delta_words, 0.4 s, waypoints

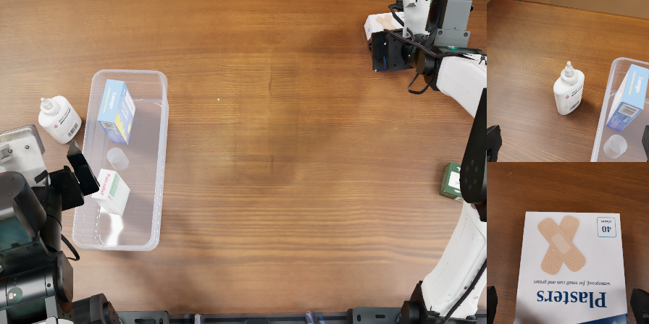R 305 854 526, -11 76 64, 99 1 15, 94. L -283 701 236, -25 50 83, 96 0 29, 95. Camera 904, 1 95 31, 100 -1 0

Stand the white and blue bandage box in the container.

R right 1 down 23 away 19 tipaway 1 cw 1 open 1 L right 0 tipaway 0 open 1
